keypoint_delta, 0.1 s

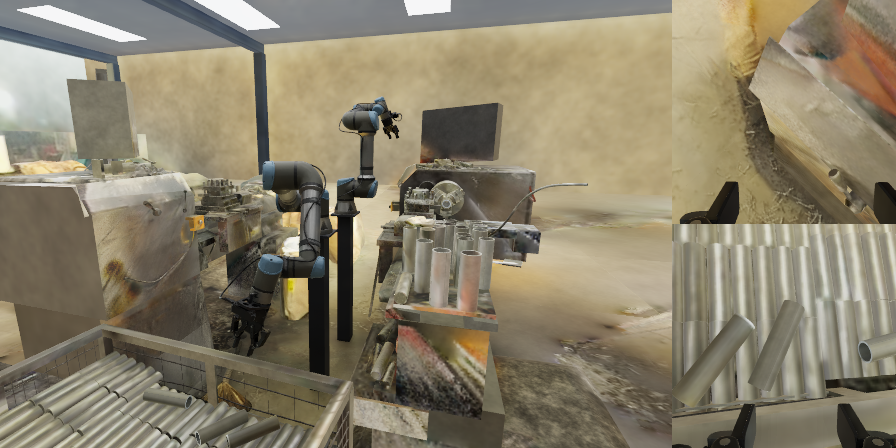R -308 668 1102, -34 93 -15, -87 -25 42, 56. L 444 -23 2892, 43 88 20, 47 -3 -88, 87. Camera 1384, 0 22 98, 100 0 0

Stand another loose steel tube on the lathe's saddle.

R456558458508498499521512510 L500500500502500496498500504
